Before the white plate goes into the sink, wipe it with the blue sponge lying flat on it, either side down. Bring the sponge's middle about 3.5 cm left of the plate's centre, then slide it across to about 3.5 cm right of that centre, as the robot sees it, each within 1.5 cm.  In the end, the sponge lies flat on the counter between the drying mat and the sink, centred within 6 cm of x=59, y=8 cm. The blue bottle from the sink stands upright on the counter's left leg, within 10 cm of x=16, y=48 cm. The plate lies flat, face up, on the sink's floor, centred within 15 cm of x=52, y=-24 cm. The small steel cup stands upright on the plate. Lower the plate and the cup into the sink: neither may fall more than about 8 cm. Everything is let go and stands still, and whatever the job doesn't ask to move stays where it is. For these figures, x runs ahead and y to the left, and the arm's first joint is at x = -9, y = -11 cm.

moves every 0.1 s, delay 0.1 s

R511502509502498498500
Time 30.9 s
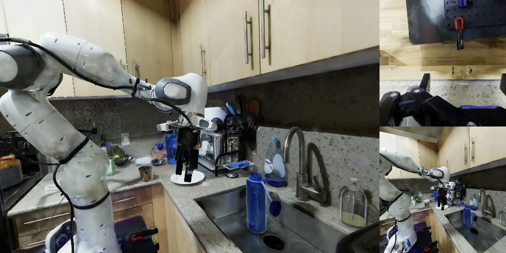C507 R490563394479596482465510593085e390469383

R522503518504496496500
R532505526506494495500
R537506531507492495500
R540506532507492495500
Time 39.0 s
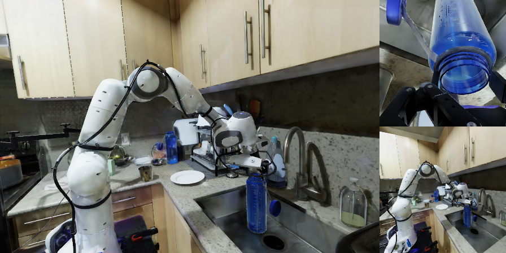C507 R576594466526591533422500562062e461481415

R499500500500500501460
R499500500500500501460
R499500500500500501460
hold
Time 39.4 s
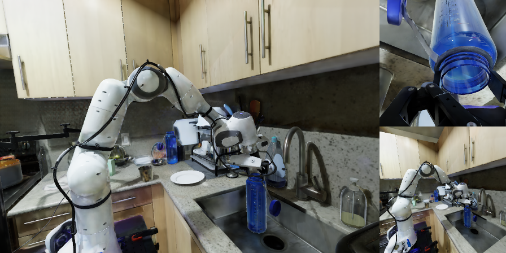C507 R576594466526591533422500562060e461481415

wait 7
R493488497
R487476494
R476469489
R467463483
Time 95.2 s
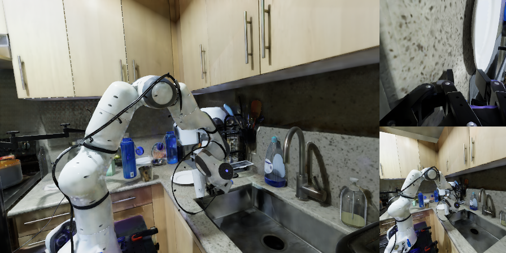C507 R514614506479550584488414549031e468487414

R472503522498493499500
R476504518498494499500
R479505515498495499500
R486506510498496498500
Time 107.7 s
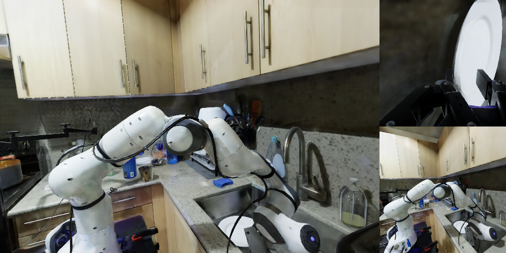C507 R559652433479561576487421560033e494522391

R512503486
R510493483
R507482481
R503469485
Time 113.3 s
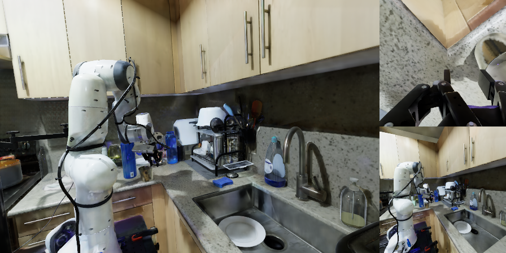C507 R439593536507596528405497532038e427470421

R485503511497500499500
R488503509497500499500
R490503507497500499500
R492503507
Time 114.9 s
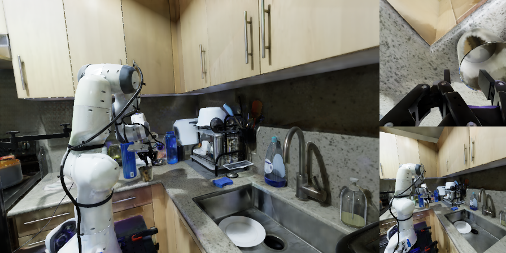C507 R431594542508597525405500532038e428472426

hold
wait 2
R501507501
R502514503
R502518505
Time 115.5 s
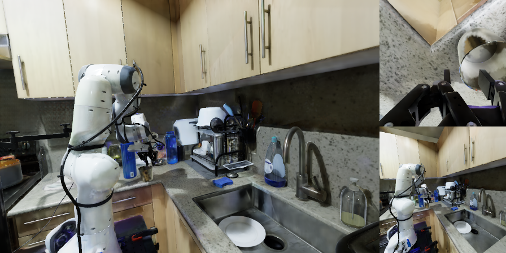C507 R432595542509597524405500532038e428472427

R500516507
R499514508
R498512509
R498510508
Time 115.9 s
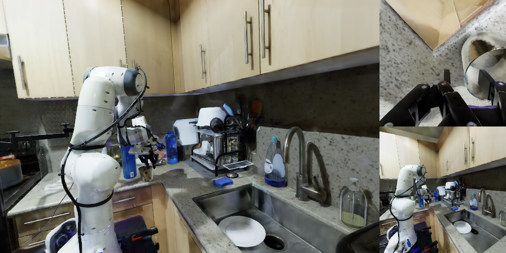C507 R433599542509597523405502532038e431474430

R498510508
R498509508502499502500
R498509508503499502500
R498507507503499502500
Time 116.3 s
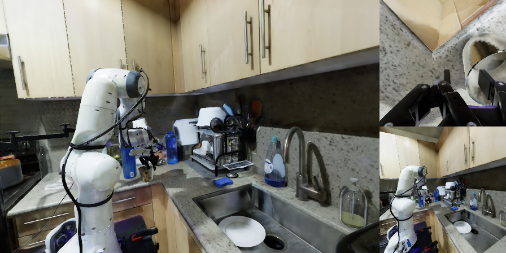C507 R433602543509597522405502532038e432475432

R498504506503499501500
R498502505
R497500505503500501484
R497499505503500501484
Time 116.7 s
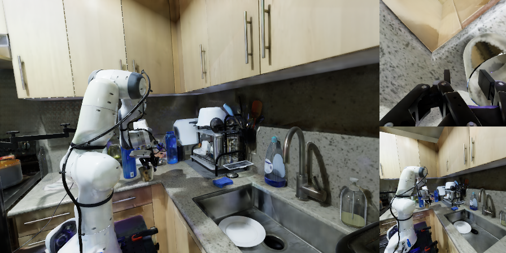C507 R433604544509597522405502532038e433476433

R497499505503500501486
R498499503
hold
hold
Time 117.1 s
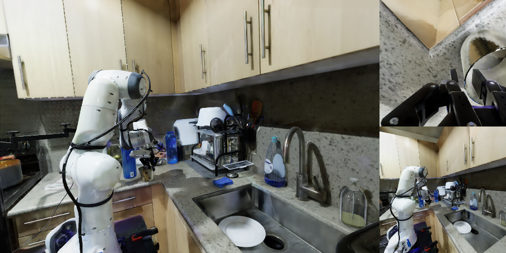C507 R433604545508597524405500532022e433476433

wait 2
R500501498
R500501498
hold
R500500499500500500479
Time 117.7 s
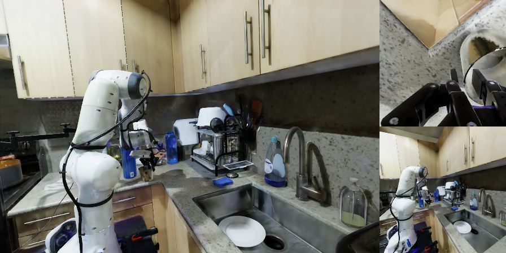C507 R433604545508597525405500532022e433476433

R500499499500500500479
R500499499500500500480
R500499499500500500490
hold
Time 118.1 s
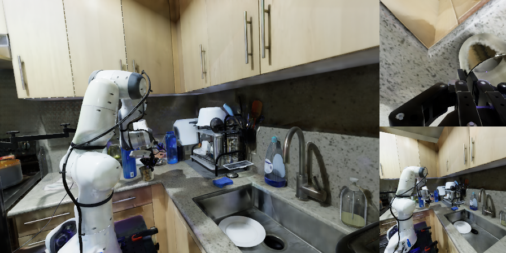C507 R432604545508596525405500532004e433476433

R501500498
R501500498
R501500498
R501500498
R501500498
R501500498
R501500498
R501500498
R501500498
R501500498
R501500498
R501500498
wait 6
R513488492
R527475484
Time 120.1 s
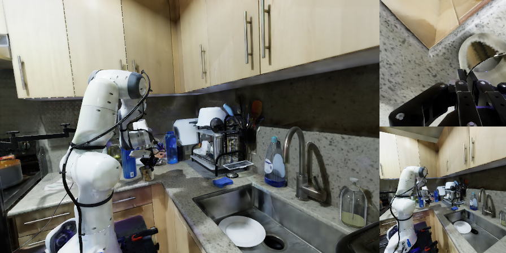C507 R433604545508597525405500532004e433476432

R538475478500501500497
R542476476
R540482476502501499497
R536487476
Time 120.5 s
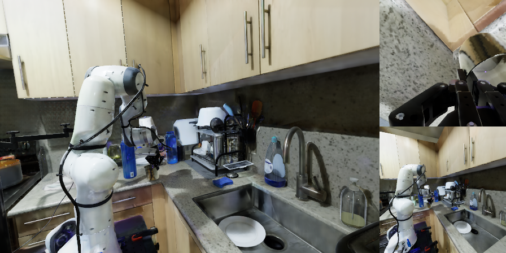C507 R444600537508597522406500534004e432473427

R535489478503501499497
R535490481504501499497
R536489482505501499497
R537489483505501499497
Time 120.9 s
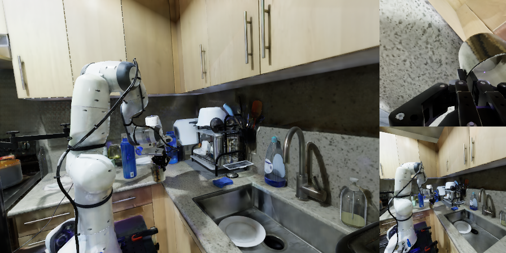C507 R456599528509598520407501537004e431470421

R538489483505501499497
R539488483505502499497
R539488483505503498497
R540488483505503498497
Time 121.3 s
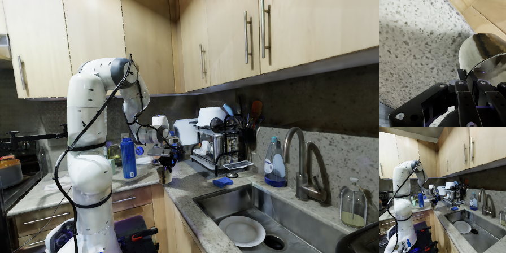C507 R467599519508598520408500540004e430469417

R540489482505503498497
R540489482505504497497
R541489482505504497497
R541489481505504497497
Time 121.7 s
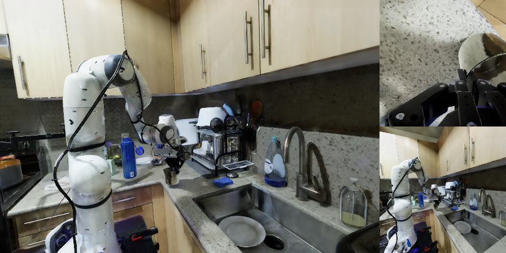C507 R478599510509598519410499544004e429468414

R542488481505505497497
R542488481505505497497
R542489481505505497497
R543489481504505497497
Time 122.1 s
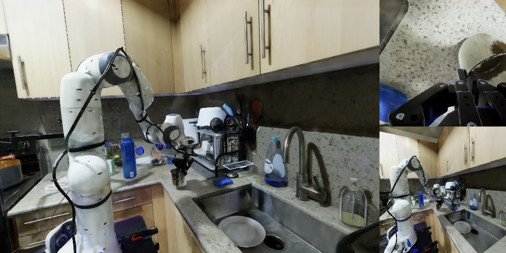C507 R489598501510598519413499550004e429467411

R543490481504505496497
R543490481504505496497
R543490480504505497497
R543490481504505497497
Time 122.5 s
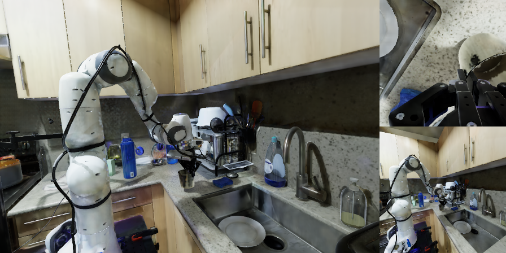C507 R500597492511598519417499555004e430467409

R545490480503505497497
R546490481503505496497
R546490482503505497497
R547490483503505497497
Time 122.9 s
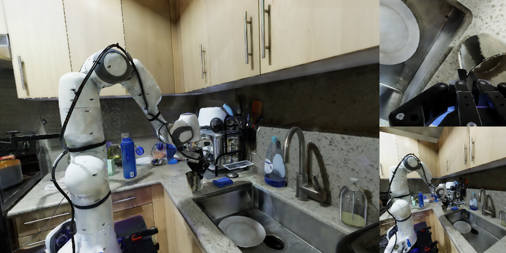C507 R511597482513598518420499561004e431467408

R548491483503505497497
R549492483503505497497
R549494483503505498497
R550496483502506498497
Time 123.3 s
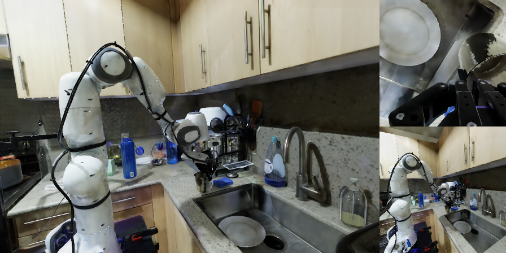C507 R522596472516597518425500566004e433467406

R551497484502506499497
R551497484502505499497
R552498483501505499497
R553498482501505499497
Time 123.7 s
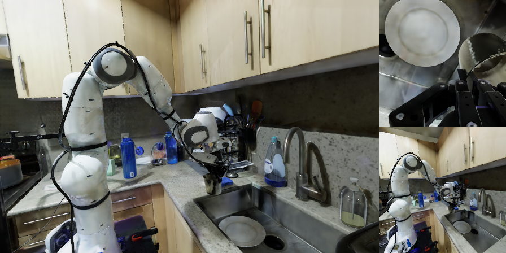C507 R533595464517597517430500571004e437468405

R552503482501505499497
R552509482501505498497
R551513483501505498497
R548523487501504498497
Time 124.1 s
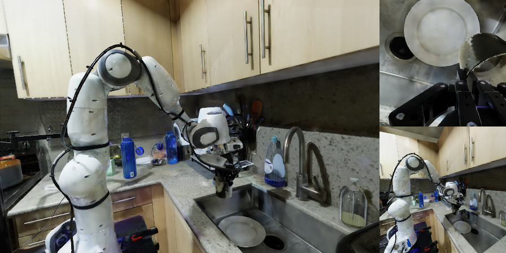C507 R543597455518597516435499576004e443470405

R545531491501503497497
R543536494501502497497
R539542498501501496497
R535545501501501496497
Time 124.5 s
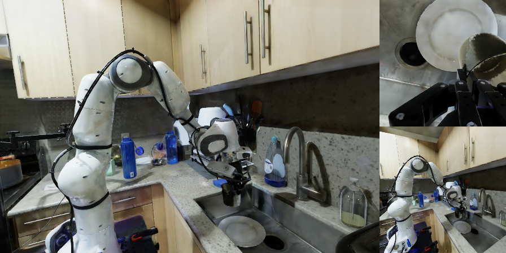C507 R550605449517597515439498579004e452474406

R532546503501500496497
R530548504501500495497
R530548504501500495497
R529545504501500495497
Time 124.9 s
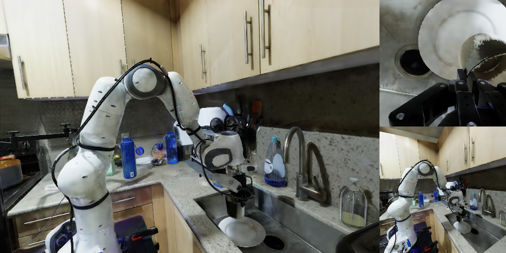C507 R554619447516598515441498580004e462480407

R527533505501499495497
R526528506501499495497
R524523506501498495497
R522518506501498495497
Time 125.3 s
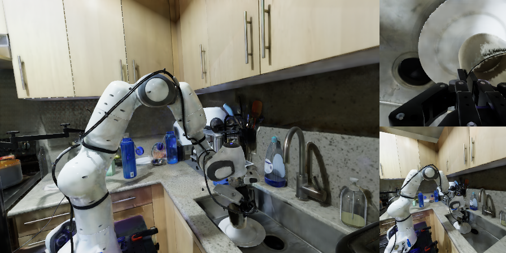C507 R556631447516598515442498581004e470487409

R521517506501498495497
R520515506501498495497
R519513507501498495497
R518512507501498495497
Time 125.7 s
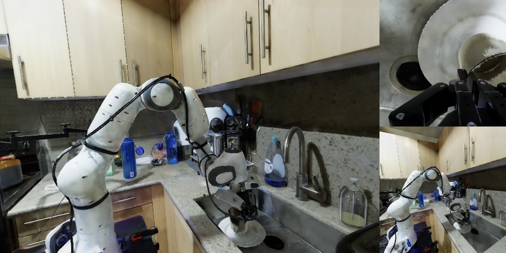C507 R556636446516598515441497581004e473490409

R518508507501499495497
R518508507501499495497
R518508507501498495497
R518509506501498495497
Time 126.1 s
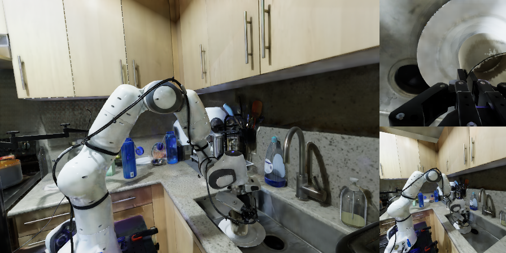C507 R556638446516598515442497581004e475492410

R517508506500498495497
R517506506500498495497
R517503506501498495497
R518501506501498494497
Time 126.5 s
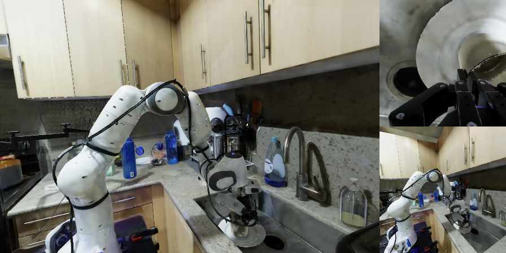C507 R556641447516598515442497581004e476494410

R517500506501498494497
R514501505500499496497
R509502504
R505502502
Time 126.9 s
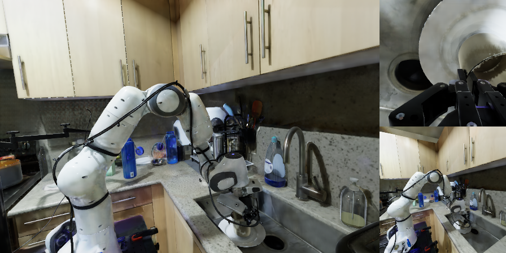C507 R560640447519597516440499580004e477495410

R502501501
hold
hold
R498498501
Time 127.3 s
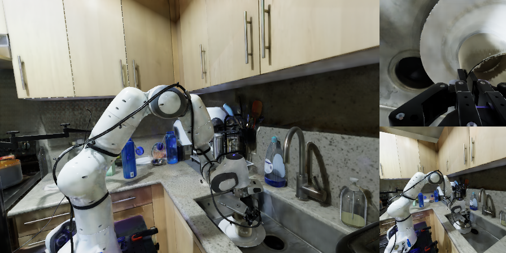C507 R561641448520597516440500580004e478496411

R498498501
R498498501
R499498500
R499498500
R499498499
